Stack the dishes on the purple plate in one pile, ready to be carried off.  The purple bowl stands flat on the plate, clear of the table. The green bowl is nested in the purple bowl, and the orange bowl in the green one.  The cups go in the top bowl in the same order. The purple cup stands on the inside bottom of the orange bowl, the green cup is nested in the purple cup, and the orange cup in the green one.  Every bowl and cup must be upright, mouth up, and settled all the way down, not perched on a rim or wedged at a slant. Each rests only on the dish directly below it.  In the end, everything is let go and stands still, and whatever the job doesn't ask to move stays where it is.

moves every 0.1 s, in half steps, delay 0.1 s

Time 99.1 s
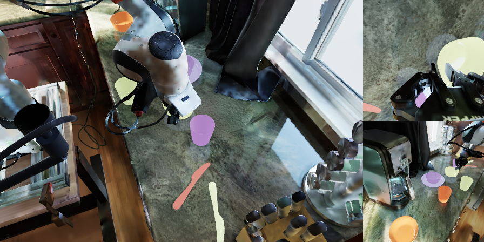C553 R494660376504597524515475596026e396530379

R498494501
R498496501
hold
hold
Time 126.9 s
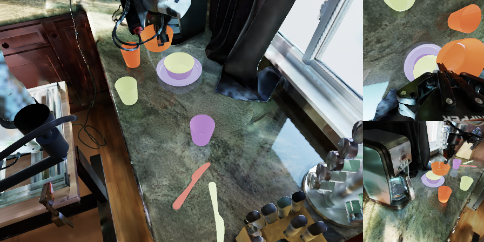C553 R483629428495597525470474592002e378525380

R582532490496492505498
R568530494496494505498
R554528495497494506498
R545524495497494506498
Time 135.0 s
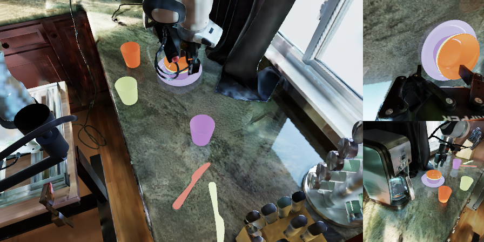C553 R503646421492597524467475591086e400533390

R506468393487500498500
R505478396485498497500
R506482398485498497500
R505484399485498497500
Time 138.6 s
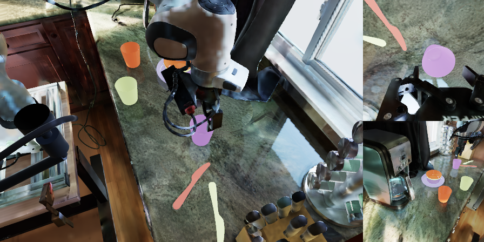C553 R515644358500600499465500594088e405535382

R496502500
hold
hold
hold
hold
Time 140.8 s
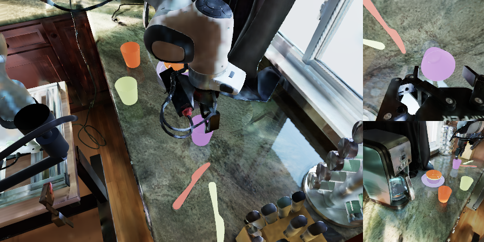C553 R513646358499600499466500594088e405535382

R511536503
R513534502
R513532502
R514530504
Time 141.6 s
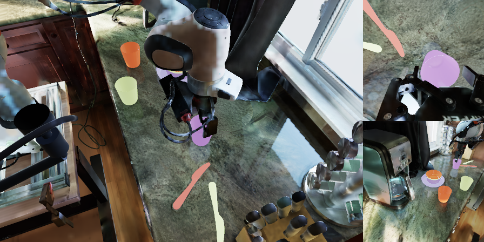C553 R512652358499600498465502594088e407536383

R514516504
R514514504505502497500
R514512504505502497500
R514512504
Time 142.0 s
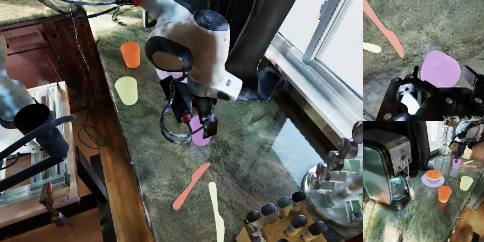C553 R513653358499600498466502594088e407536383

R512512500
R509508500
R508504498
R508500498
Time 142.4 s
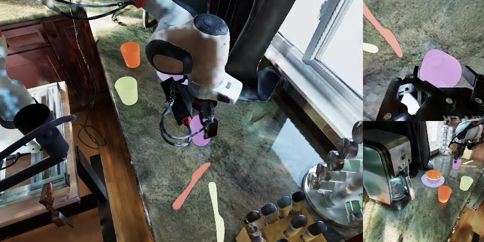C553 R513655359500600500467500594088e408537383

R506496499
R504496500
hold
hold
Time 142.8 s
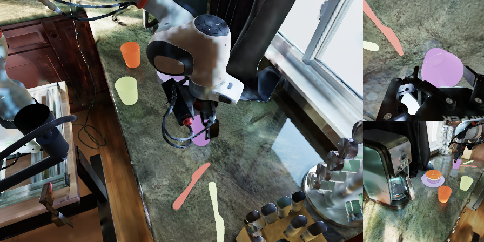C553 R515654358501600500466500594088e409537383

hold
hold
hold
R497500499501500502460
R497500499501500502460
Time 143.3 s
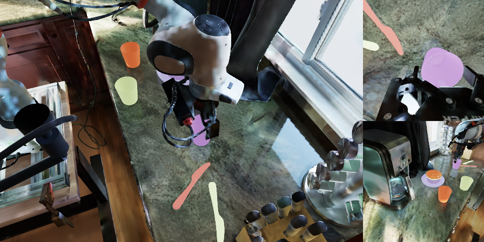C553 R515655358501600500466500594086e409537383

R497500499501500502460
R498500501501500502460
R497500502501500502460
R497500502501500502460
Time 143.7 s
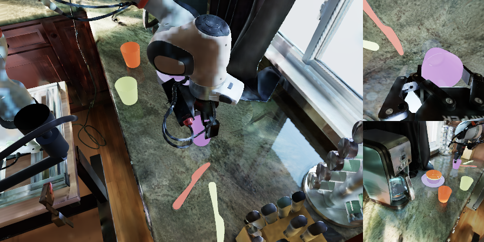C553 R515654358500600500466500594077e409537383

hold
hold
hold
hold
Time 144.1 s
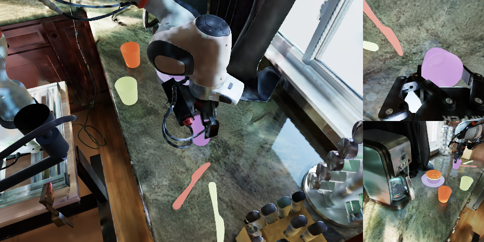C553 R514654358500600500466500594077e409537383

R500488500
R500476500
R496438518
R491404537
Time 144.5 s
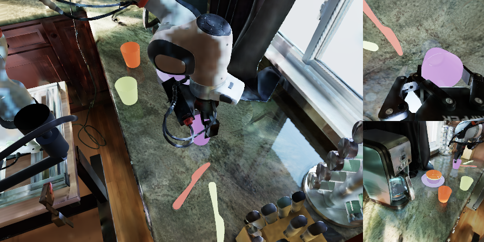C553 R515653359499600501466499594077e408537383

R489412534
R486434524
R484464509
R484486500494504501490
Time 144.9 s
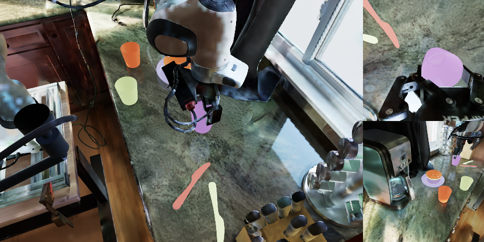C553 R515643363500600503464497593077e405534382

R485494497494504501490
R487496498494504501490
R488496500
R489494501
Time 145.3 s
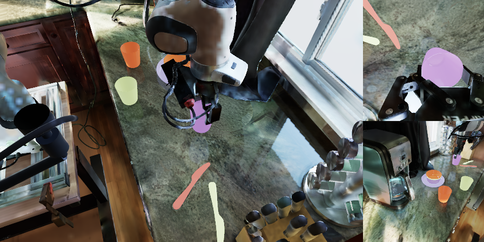C553 R514643363499600501465499594077e404534382

R492494502
R496494500
R498496497
R500500496
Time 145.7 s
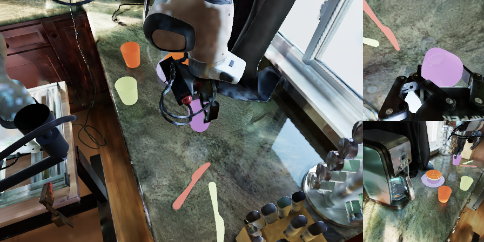C553 R513642364499600500466499594077e403533382

R502502496
R504504500
R504502500
R506502499
R506502499
R506502499
R506502499
R506502499
R506502499
R506502499
R504502500
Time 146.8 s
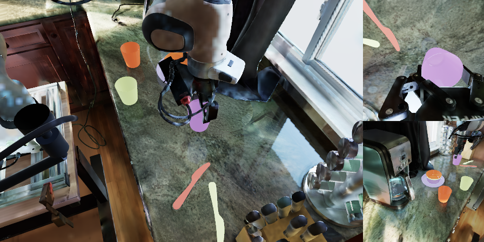C553 R513642363499600500466499594077e402533382

R503502498
R503502498
R500500512
R497498523
R491492549
R485486571
R476480587
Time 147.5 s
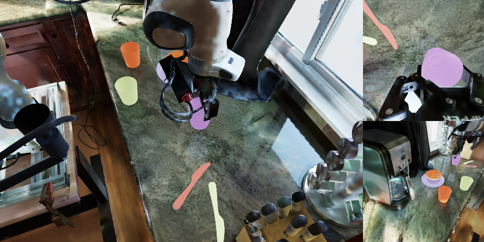C553 R513642367499600500465500594077e402533383

R467476597
R461472598
R457472595
R456472594
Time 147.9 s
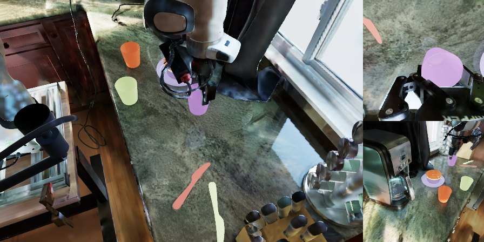C553 R512640383500600499465501594077e399532385

R455472592
R454472593
R454472593
R453472591
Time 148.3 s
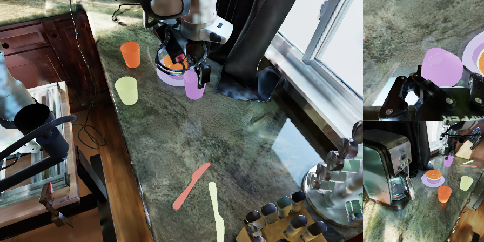C553 R509637395501600500465500594077e396530386

R452472589
R451472588
R451474588
R450474586
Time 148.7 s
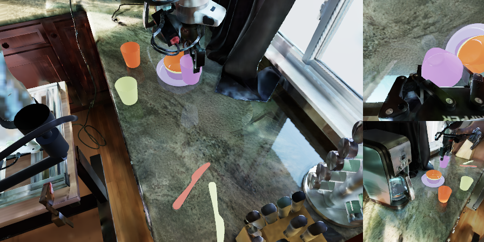C553 R506635410502600500465500594077e393529388

R452476585
R453476584
R457478575
R465478556
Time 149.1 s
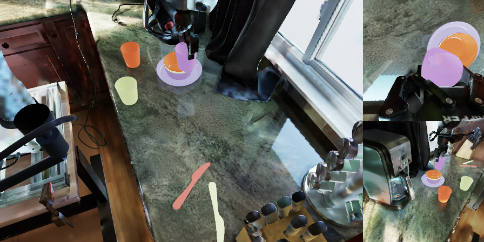C553 R502633425502600501464500593077e391529390

R470482545498502504490
R472484536498504504490
R474486531496504505490
R476488527496504505490
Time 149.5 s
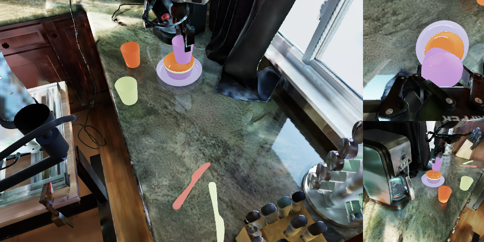C553 R499632433502600501464500593077e391529391

R479488523497504506490
R480488518498504505490
R483494514498504505490
R485498513497504506490
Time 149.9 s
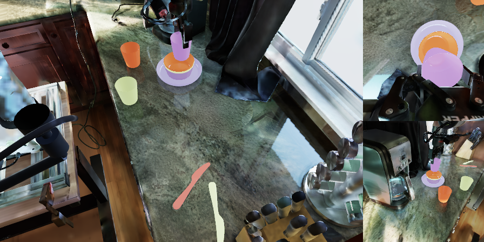C553 R498632437502600501464500593077e391529392

R484502516497504506490
R485504513497504506490
R487502510498504504490
R490500506
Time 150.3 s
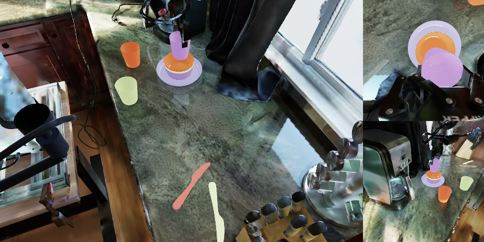C553 R497633439502600501464500593077e391529392

R492496502
R492496502
R492496502
R493496499
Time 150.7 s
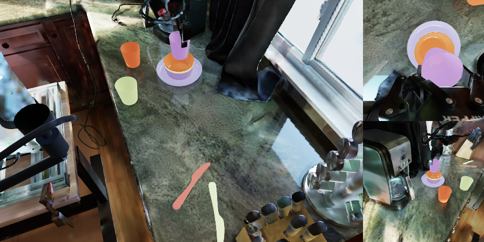C553 R496633439502600501465500594077e391529393

R495496498
R495496496
R497496495
R500496496
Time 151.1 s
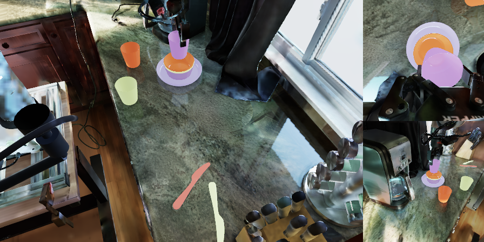C553 R496633440501600500466500594077e391529393

R500498496
hold
hold
hold
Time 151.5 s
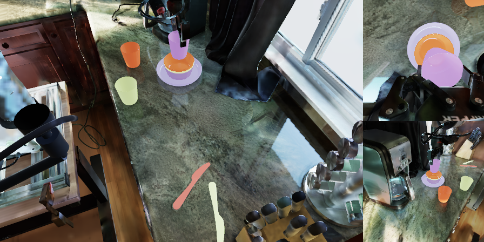C553 R496633439500600500466500594077e391529393

hold
R498526501
R497548499
R499552498
R503560501
R506558503
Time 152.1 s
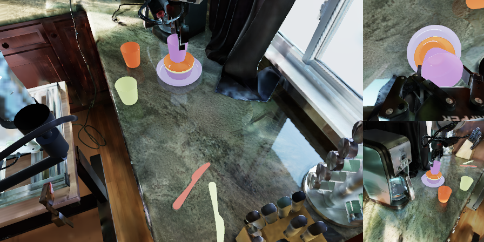C553 R495636438499600499466501594077e392530393

R507554505
R507546505
R508540507
R508530507505498497490
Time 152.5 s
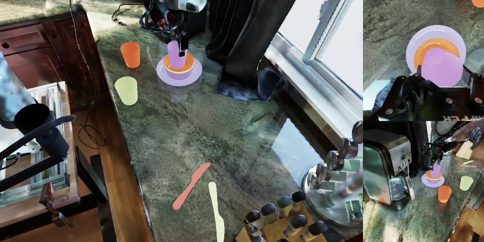C553 R494643438498600498466502594077e394531395

R508528507505498497490
R508528507505498497490
R508528507507498496490
R508530507507498496490
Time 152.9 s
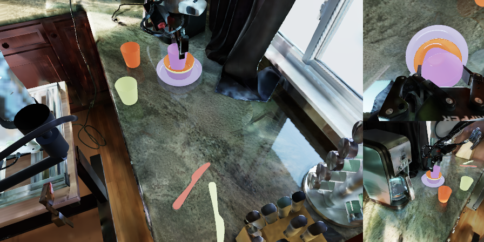C553 R495645438498600497466502594077e395531396

R507526508507498496490
R507520508507498496490
R507516508507498496490
R507512508507498496490
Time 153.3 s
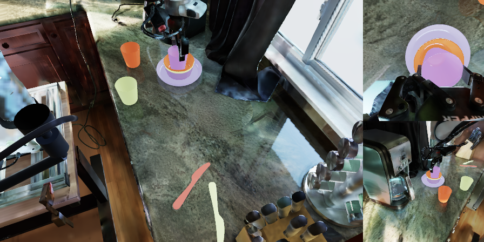C553 R495647438498600497466502594077e396532396

R507512508507498496490
R504512507505498497490
R502508503
R501504502
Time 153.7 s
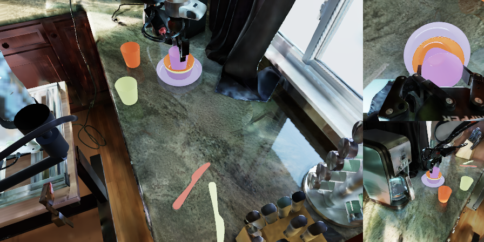C553 R495649439500600499466501594077e396532396

hold
hold
hold
hold
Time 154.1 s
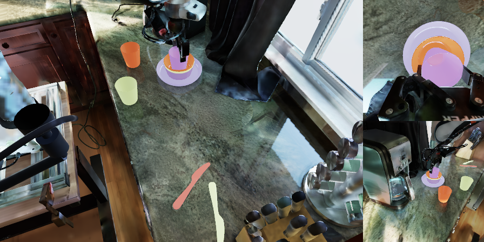C553 R496649439500600500465500594077e396532396

R500498500500502500514
R500498500500502500512
R500498500500500500512
R500498500500500500505
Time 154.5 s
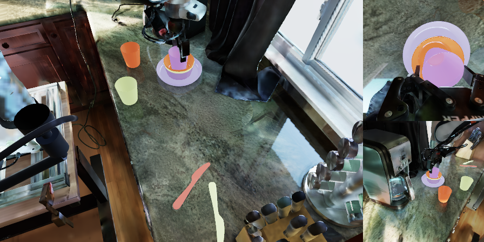C553 R496649439500600500465500594086e396532396

R500486500
R500476500
R495448496
R491422492
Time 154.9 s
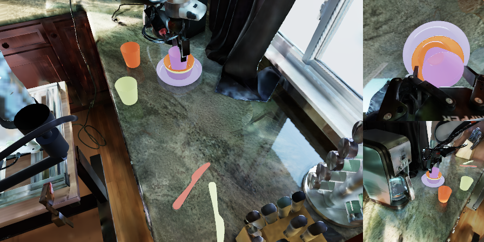C553 R496648439500600500465500594088e395532396

R467416475
R447420454
R428440437
R412462426495500503500
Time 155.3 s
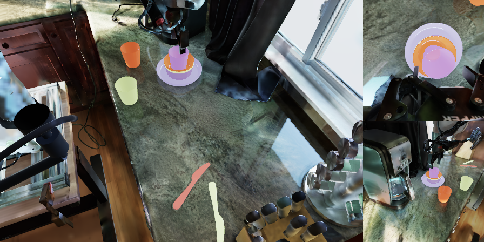C553 R494638438501600502466498594088e390529392

R402480420495500503500
R399488419495500503500
R399494419
R403498422
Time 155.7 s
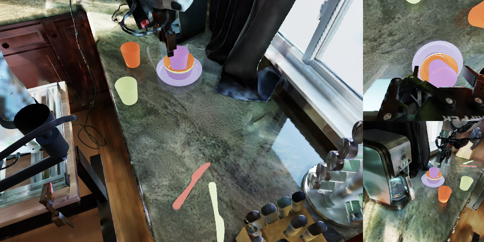C553 R483636429500600502465498594088e380525384

R406500422
R408502423
R412504426
R415506426
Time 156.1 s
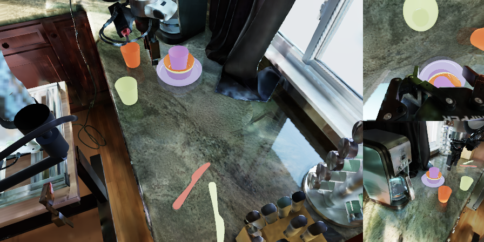C553 R469637418498600501465498594088e368524375

R418508429
R427510436
R440506447
R451506454
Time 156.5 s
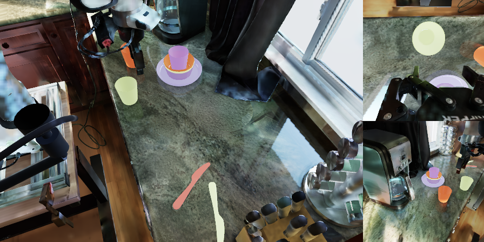C553 R459639410498600501466498594088e359524369

R462506462
R469506465
R480502472
R486504476
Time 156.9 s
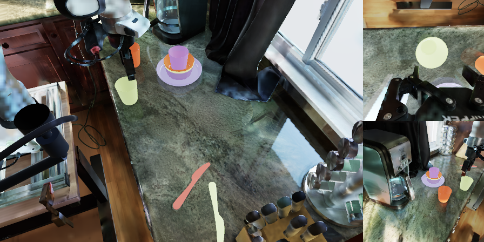C553 R453641406498600501466498594088e353525365

R490504478
R492508477
R491508475
R491508475
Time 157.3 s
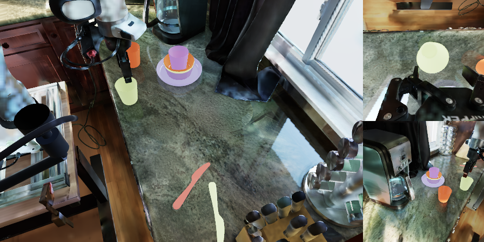C553 R451643405498600502466498594088e351526364

R493506476
R497502479
R499498482
R503496485
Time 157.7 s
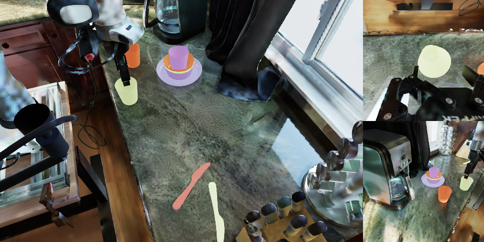C553 R449644403498600501466498594088e350526364

R504494486
R504494486
R504494486
R502494487
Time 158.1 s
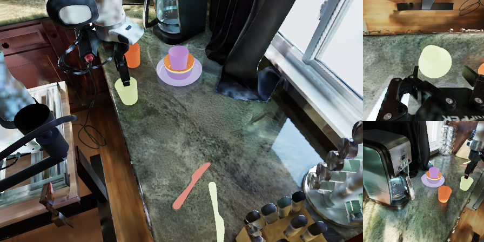C553 R450644403499600501466499594088e349526363

R501496493
R500498496
hold
hold
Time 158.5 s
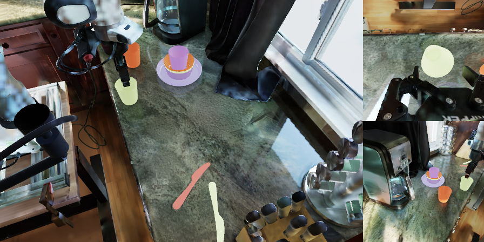C553 R450643402500600501465500594088e348526363

hold
hold
R500516500
R500530500
R500530500
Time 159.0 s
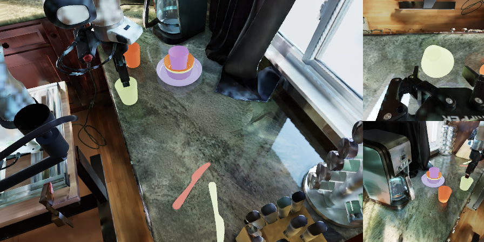C553 R449644402500600501465499594088e348526363

R502534499
R504534500
R506532499
R506528499
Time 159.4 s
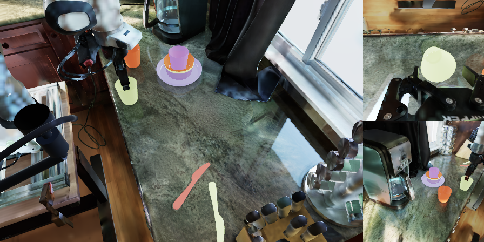C553 R449648402501600501465499594088e350526363

R506526499
R506526499
R504526500
R504526500
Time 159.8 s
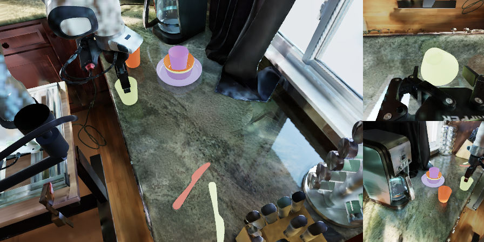C553 R449651402501600501466499594088e352525364

R504520500
R506516499
R506510499
R504508500
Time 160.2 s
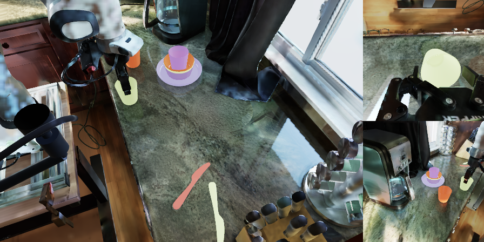C553 R449653402501600501466499594088e354525365

R504506500
R505506502
R505506502
R504504500
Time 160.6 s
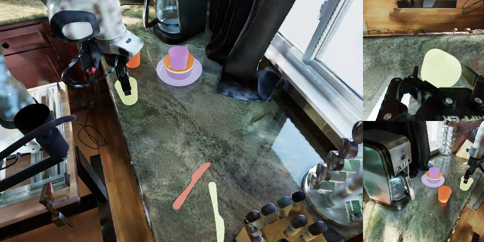C553 R449654402500600501466499594088e354525366

R504500500
R505498502
R505496502
R503496501
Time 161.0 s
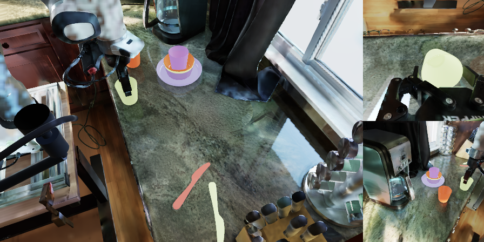C553 R449654401500600500466500594088e355525366

hold
hold
hold
hold
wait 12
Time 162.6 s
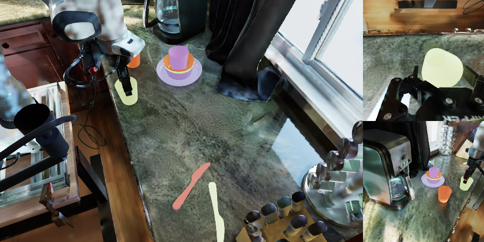C553 R450654401500600500466500594088e355525366

hold
R501498502500500500460
R501498502500500500460
R500500500500500500460
R500500500500502500460
